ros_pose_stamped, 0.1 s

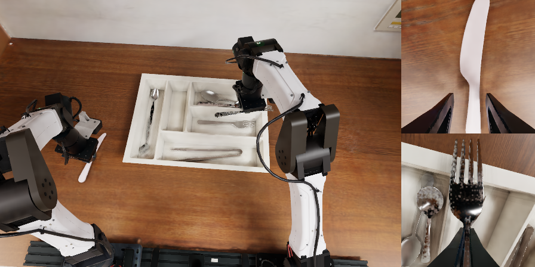R 439 -125 86, 0 -8 -100, -97 -22 2, 7. L 277 358 23, 3 1 -100, -18 -98 -1, 36. Camera -6 7 794, 45 1 -90, 6 -100 2
right_pose: {position: {x: 0.4391, y: -0.1255, z: 0.0860}, orientation: {x: 0.782, y: -0.622, z: 0.022, w: 0.031}}
right_gripper: {position: 0.0067}
left_pose: {position: {x: 0.2769, y: 0.3583, z: 0.0233}, orientation: {x: -0.996, y: 0.092, z: -0.014, w: 0.004}}
left_gripper: {position: 0.0362}

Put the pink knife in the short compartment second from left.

right_pose: {position: {x: 0.4166, y: -0.0957, z: 0.0983}, orientation: {x: 0.734, y: -0.677, z: 0.037, w: 0.032}}
right_gripper: {position: 0.0000}
left_pose: {position: {x: 0.2700, y: 0.3562, z: 0.0099}, orientation: {x: -0.996, y: 0.092, z: 0.007, w: -0.002}}
left_gripper: {position: 0.0359}
